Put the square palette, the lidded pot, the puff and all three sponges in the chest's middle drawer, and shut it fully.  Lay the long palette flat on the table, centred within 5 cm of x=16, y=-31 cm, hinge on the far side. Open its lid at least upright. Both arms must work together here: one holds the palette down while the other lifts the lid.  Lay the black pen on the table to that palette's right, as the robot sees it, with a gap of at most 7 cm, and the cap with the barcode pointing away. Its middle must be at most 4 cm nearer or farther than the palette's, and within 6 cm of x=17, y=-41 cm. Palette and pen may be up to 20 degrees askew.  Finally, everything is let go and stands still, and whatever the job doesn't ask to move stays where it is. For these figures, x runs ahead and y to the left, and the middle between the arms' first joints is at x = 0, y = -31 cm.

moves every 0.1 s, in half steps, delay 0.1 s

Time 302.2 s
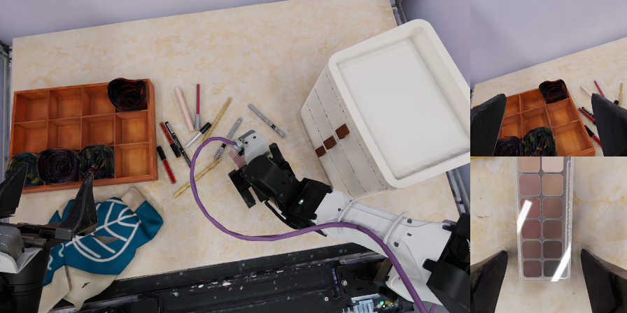C576 R513691285466580550583500556077 L432616277517486598598515486089

R504504499
R504504499
R505504497
R503504496
R503504496
R503504496
R502504498
R504504499
R502504498
R504502499
R502502498
R502502498500500500460
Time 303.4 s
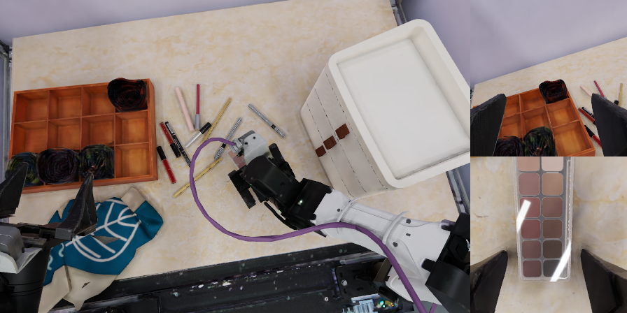C576 R513692285467580550583499556077 L432616277517486598598515486089

R502502498500500500460
R502502498500500500468
R502502498500500500483
R502502498500500500483
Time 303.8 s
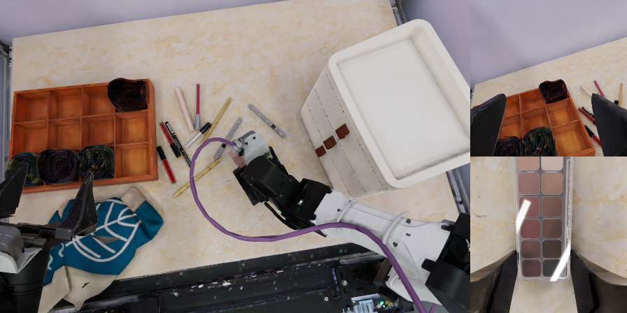C576 R513692285467580550583499556052 L432616277517486598598515486089

R502502498500500500483
hold
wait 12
R502478498503500506490
R502454498508500513490
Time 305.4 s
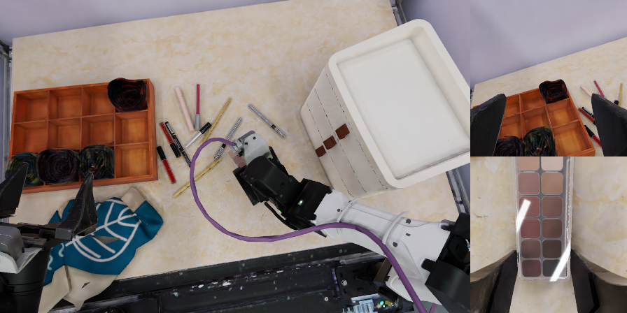C576 R513692285467580551583499556052 L432616277517486598598515486089

R498426488513486520490
R486398482520472527490
R466406465521444525490
R457430448518420517490
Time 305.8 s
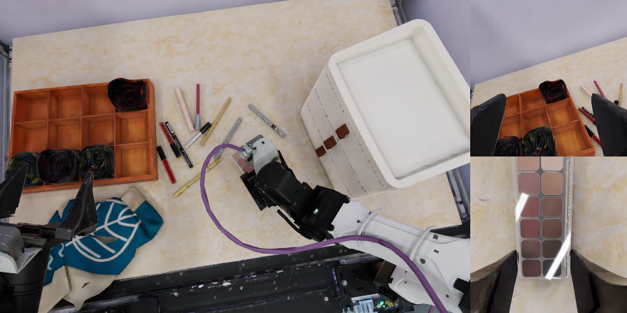C576 R516684281458575551579502562052 L432616277517486598598515486089

R451464429515402506490 L530532474502520529485
R451482418514392502490 L558564447506538555485
R450482412514388502490 L585598423507556580474
R450474412515386506490 L599620415505564594484
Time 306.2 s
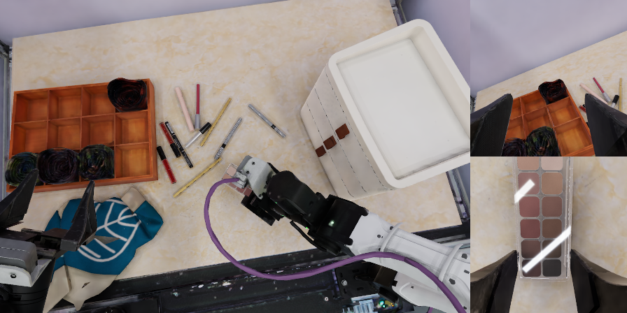C576 R513685270442576531546498589053 L438620270529485594592532477071

R454480413511388506490 L603632415500568601474
R459488414508392503490 L605640414500570605484
R471508433500420498490 L605648412498572605474
R478524453493444495490 L597656411497568607484
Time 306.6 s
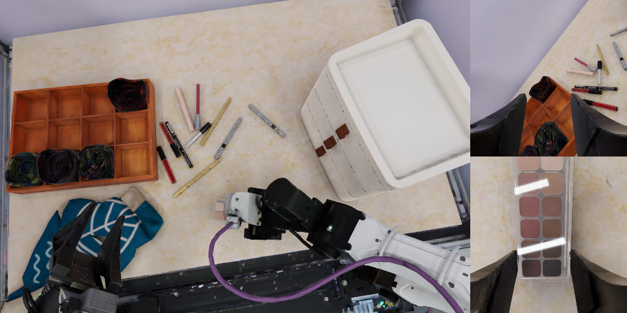C576 R510687258438578503501496600053 L453632258562501578555570455041

R477518475492468497490 L585658411501562609475
R473502490494480503490 L568658419505552610485
R475494494495486505490 L549656438513542611481
R481496493495488503490 L533654466519530610491
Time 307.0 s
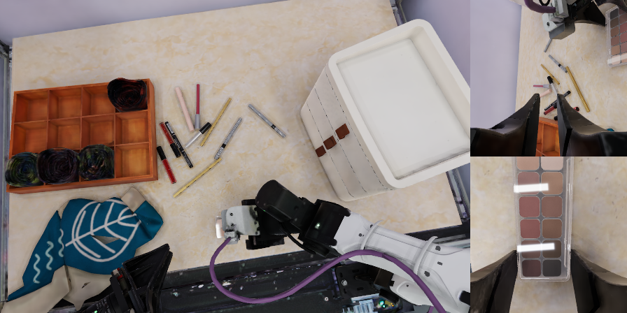C576 R510692255441581495491499600053 L474650239585532542494585447013

R483496494495490503490 L529648496524524606487
R485496492495492503490 L535634507525526594494
R485496492495492503514 L546610516526532576500
R485496494495492503514 L562590519522538560500
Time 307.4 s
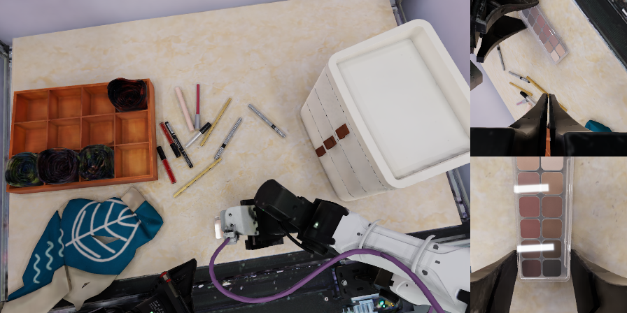C576 R510692255441581495490499599053 L479674236561573532441568457000

R485496494495492503512 L572576518519542549500
R500500500500500500500 L500500500500500500500
L500500500500500500500
L496476501502494486500
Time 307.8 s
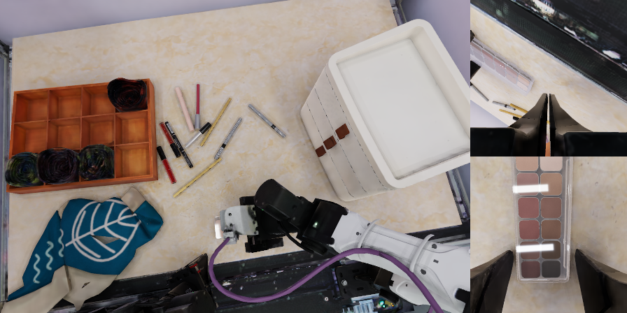C576 R510692255441581495490499599065 L483681237552580529427559465000

L490520497497500508500
L481536493494500517500
L488516496497498508500
L490508497
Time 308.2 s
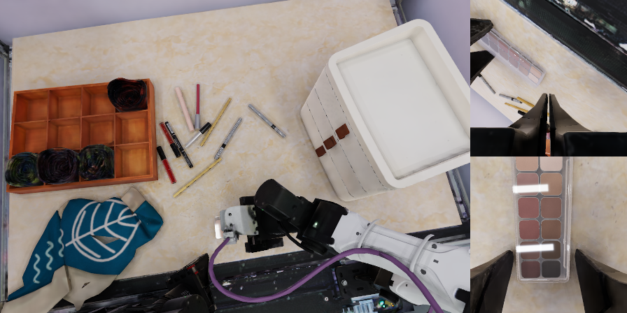C576 R510692255441581495490499599065 L483683237550582528426557465000

L490508499
L490506499
L490506499
R498496500 L502518500501506510500
R498492498498500502500 L514530504502512516500
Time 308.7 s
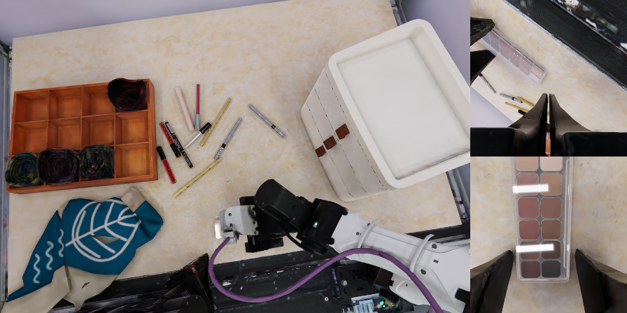C576 R510692255441581495490499599065 L483683237550582528426557465000

R498488498496498501500 L525538508503520523500
R497484495494498503500 L541534512507526521500
R497484495494498503500 L556518516510528514500
R495484493494498503500 L572504522511530508500
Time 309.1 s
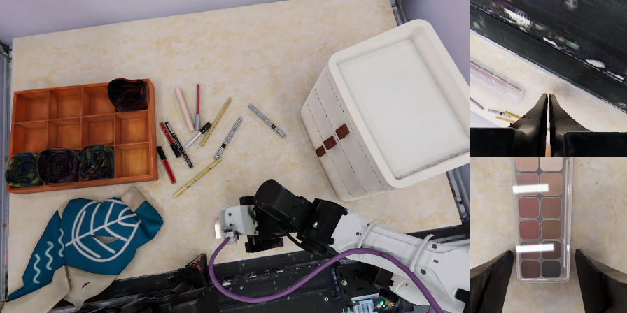C576 R510692255441581495490499599065 L481694236534591523414540470000

R497484494494498503500 L568488522510524499500
R495484493495498503500 L550486515509518495500
R495484493495498503500 L531486508505512495500
R497484494495498503500 L523486505503508494500
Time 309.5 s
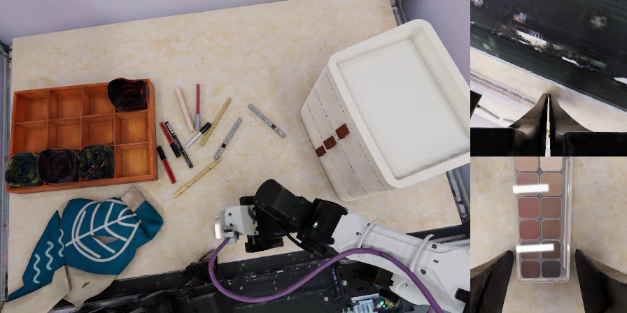C576 R510692255441581494490499599065 L487694238534591524411540477000

R495484495495498503500 L522488505503508494500
R490484499 L522488505503506494500
R487484504499498506500 L522488505501506494500
R485486508501500506500 L518490502501504494500
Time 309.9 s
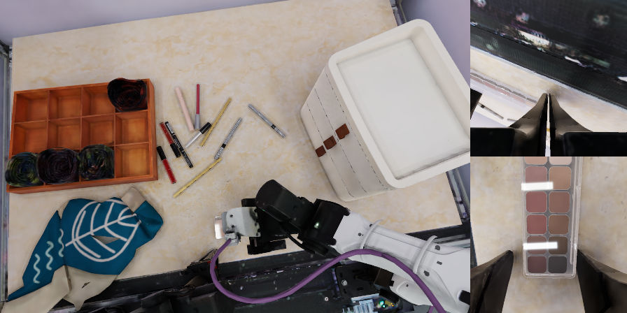C576 R511692253442581491489503599065 L488693239536590524411540480000

R484486510501500506500 L514492502
R486488510503500506500 L506498499
R491492509
R495496507
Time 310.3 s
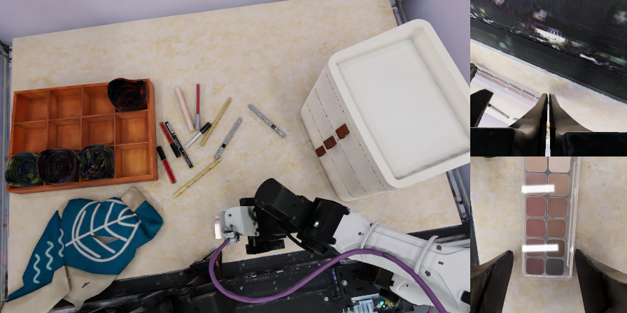C576 R510690254441580491488503599065 L490692239538590524411542481000

R495498505
R495498505
R495498505
R497498504
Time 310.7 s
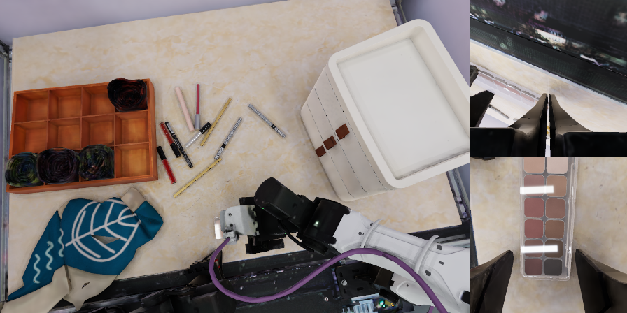C576 R509690254440580491489502599065 L490692239538590523411542481000

hold
hold
hold
hold
R502502500500500498475 L499512510497494508500
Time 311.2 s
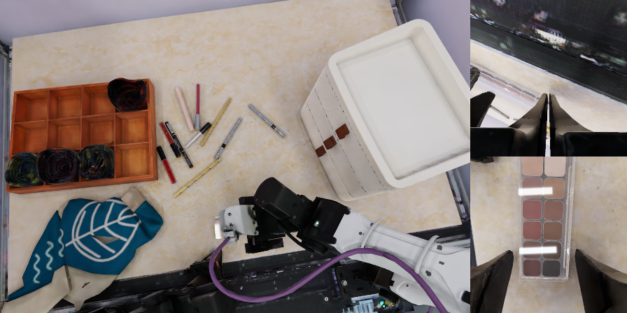C576 R509690254440579492489502599065 L490692239538590523411542481000

R502502500500500498475 L497526522496490514500
R502502500500500498481 L497532524496490516500
R502502500500500498488 L493530521496490516500
R502502500500500498488 L483530510494492515500
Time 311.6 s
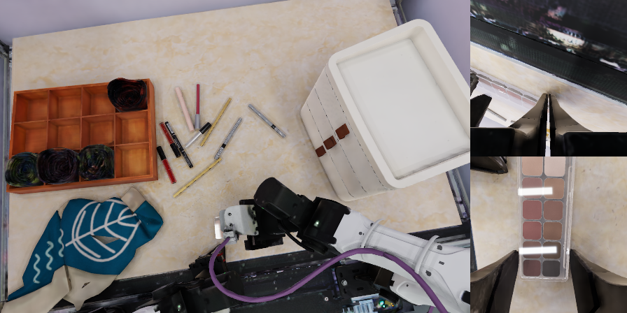C576 R509690254440579492489502599053 L493694243534591525411540478000

R502502500500500498488 L473532504492492515500
R502500500496500499490 L465532501492492515500
R502500500492500499490 L462532501492492515500
R500498498482500498490 L460532496492494517500
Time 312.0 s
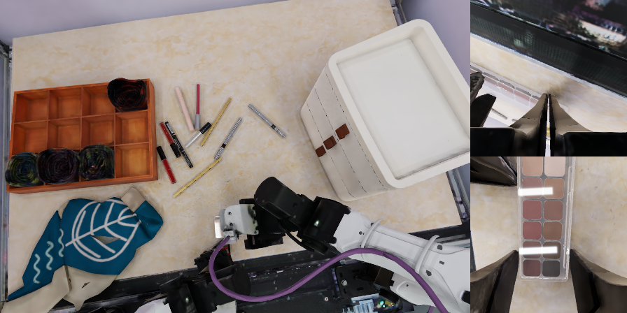C576 R509690255440580493490502599053 L495694246534590526412540476000

R499498496472498498490 L459532492492494517500
R499498494458496496490 L457532488492496517500
R503502490448496495490 L458532486490496517500
R506502485438494493490 L457532488490496517500
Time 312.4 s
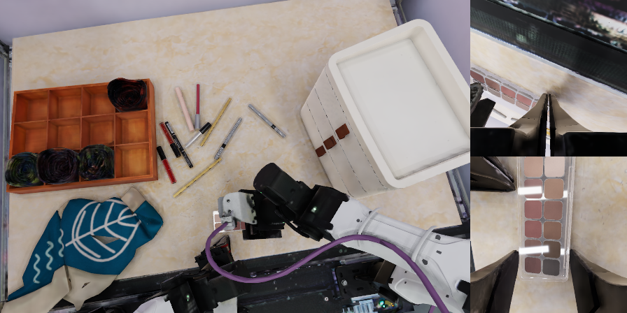C576 R508688259440579485493513599053 L495694246534590527412540476000

R507500479432492495490 L457532488490496517500
R506500475424492496490 L459530486492496517500
R508498471420492497490 L462530485492498517500
R511496467420492497490 L462530485492498517500
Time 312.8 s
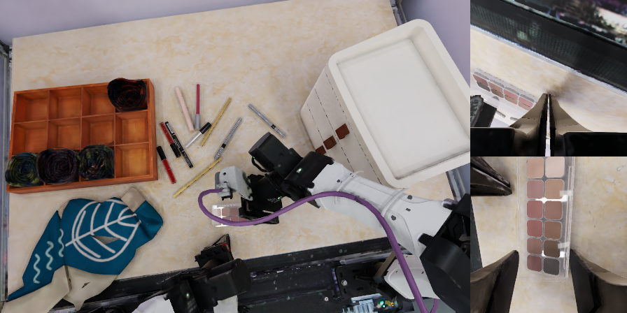C576 R507688263441573464494540591053 L495694247534590527412541475000

R513492463422492497490 L462530485492498517500
R516492458440494496490 L460530484492498517500
R516494454456494496490 L460530482492498517500
R516496454472494498490 L460530482492498517500
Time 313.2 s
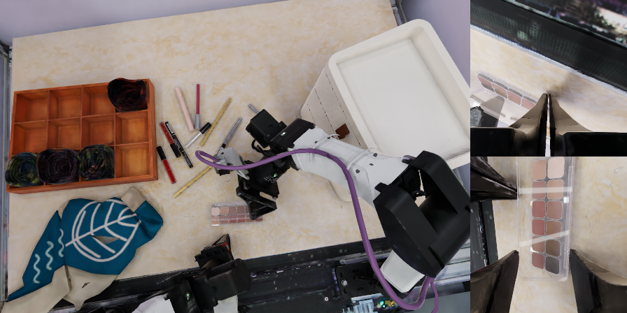C576 R507687263442562448493560580053 L495694247534590527412541475000

R512498459476496499490 L460530484492498517500
R507500465480498499490 L460530484492498517500
R504500468480498499490 L460530482492498517500
R506502471482498498490 L460530482492498517500
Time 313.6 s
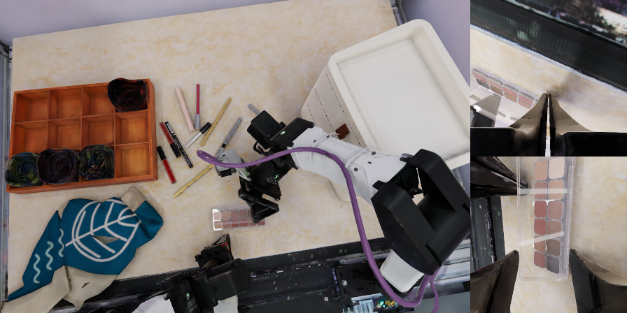C576 R508686261443560444492563577053 L495694247534590527412541475000

R505502477488498498490 L460530482492498517500
R504500486494500499490 L460530484492498517500
R503500490 L460530482492498517500
R503500490 L460530482492498517500
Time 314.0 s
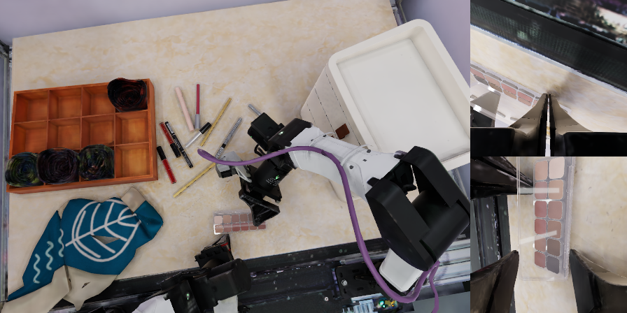C576 R508687260443558442492566574053 L495694247534590527412541475000

R503500490 L460530484492498517500
R503500490 L460530484492498517500
R503500492 L460530482492498517500
R503500492 L460530482492498517500
R503500492 L460530484492498517500
R503500492 L460530484492498517500
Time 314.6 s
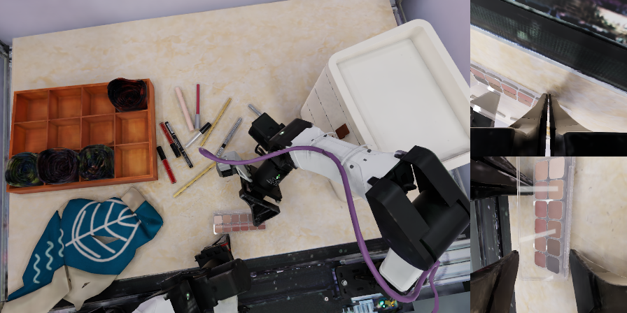C576 R508687260442557442492567574053 L495694247534590527412541475000

R503500492 L460530484492498517500
R503500492 L460530482492498517500
R503500494 L460530482492498517500
R503500494 L460530482492498517500
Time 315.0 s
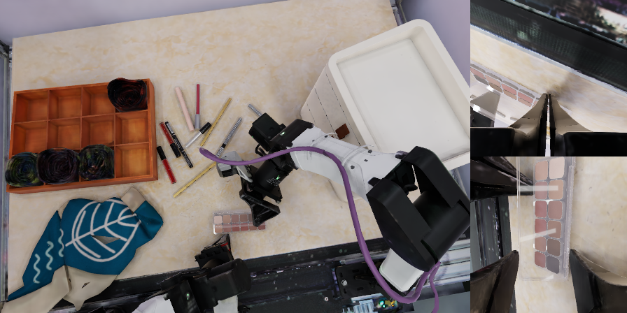C576 R508687260442557442492567574053 L495694247534590527412541475000

R503500494 L460530482492498517500
R503500494 L460530484492498517500
R503500494 L460530484492498517500
R503500494 L460530482492498517500
R503500494 L460530482492498517500
R503500494 L460530484492498517500
R500500500500500500490 L500500500500500500500
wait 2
L496502499
L488486488503502494500
L479470479506504487500
L478464483506502485500
R496500512 L480464497510498487500
R492500527507504505490 L488480516507492495500
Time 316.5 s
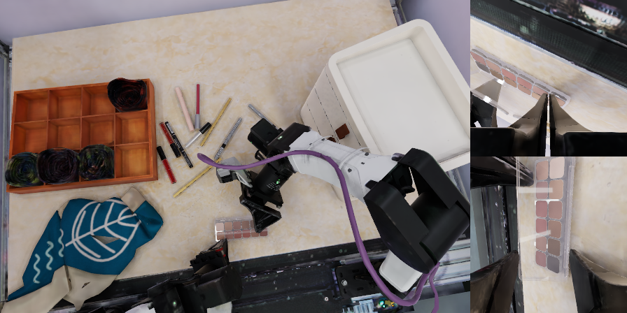C576 R509686255445556438493571570053 L494689245543586527416549477000

R489502533511504508490 L482502528503488505500
R490502531511504508490 L482514530501488508500
R490502529511504508490 L486518526501488510500
R490502527509504505490 L498512518501494508500
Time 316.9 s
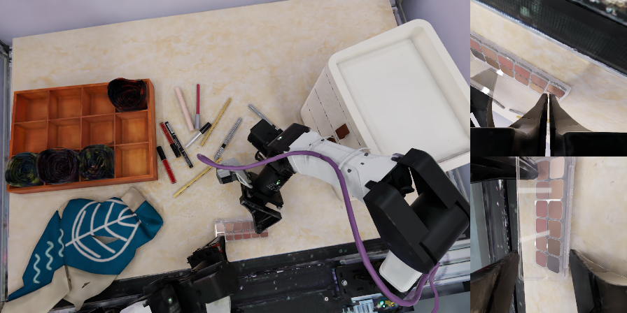C576 R509687256444556439492570571053 L491692247537589527415545472000

R491500521507502505490 L506506515503496506500
R492500515506500503514 L505506511503498506500
R492498513506500503510 L499510508501498506500
R494498511506500503508 L495514503501498508500
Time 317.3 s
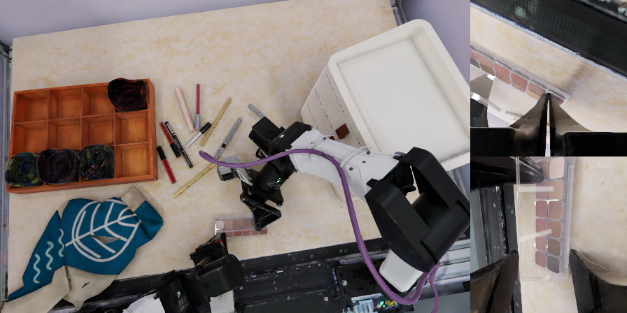C576 R508686258442556441492568573063 L493692249536589528414543472000

R499502504 L492516501499498508500
R512496504506500497507 L488516498499498508500
R517488508514500498507 L485516494497500508500
R516488504538500499513 L483516492497500508500
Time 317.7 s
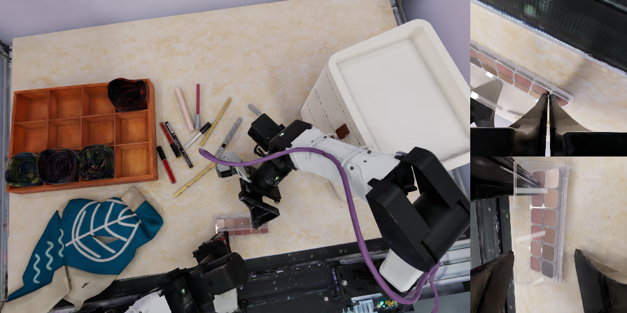C576 R508686260441557443491566575068 L494692250535589530414543472000

R512490500563502499508 L483516492497500508500
R508496489577502499512 L483516492497500508500
R496502487585504500508 L483516492497500508500
R486512498585506500511 L485516492497500508500
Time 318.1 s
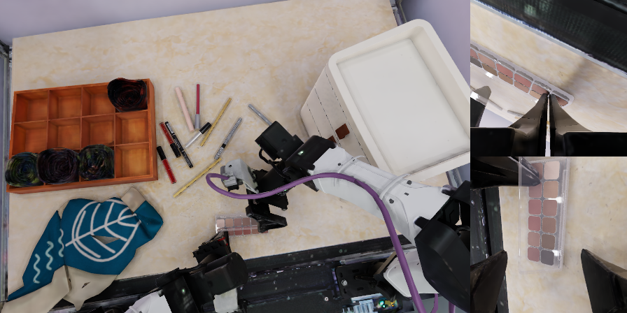C576 R509683258440571463488538592082 L494692250535589530415544472000

R489522509581510499507 L483516492497500508500
R492526529561514498505 L483516492497500508500
R494528546540514500500 L483516492495500507500
R494516556522514499500 L483516492495500507500
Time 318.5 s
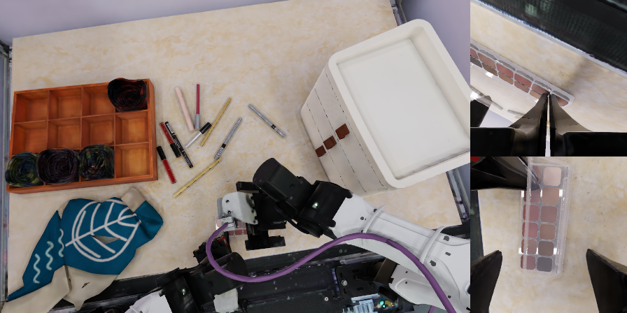C576 R508684258439579487487506599088 L494692251535589530415544472000

R499506552512510498500 L483516490495500507500
R503502549505508495500 L483516492495500507500
R497490550505504497500 L483516492495500507500
R495488552 L483516490495500507500
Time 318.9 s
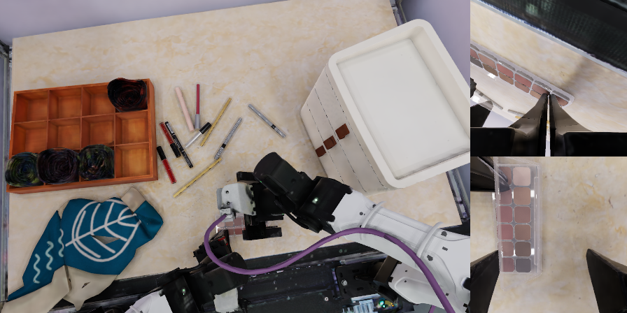C576 R507683266439579494492502600088 L494692251535588530415544472000

R497494548 L483514490495500507500
R500504540 L485514490495500507500
R501510535497496495500 L485514490495500507500
R500512528494496497500 L485514490495500507500
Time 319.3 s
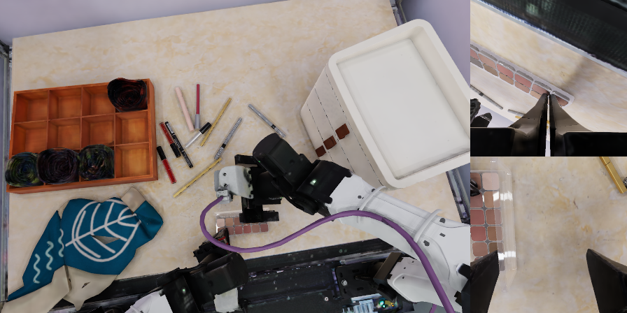C576 R507682274439579497494500600088 L494692251535588530415544472000

R498512528496496497500 L485514490495500507500
R498510516 L485514490495500507500
R499508508 L485514490495500507500
R500508502 L483514490495500507500
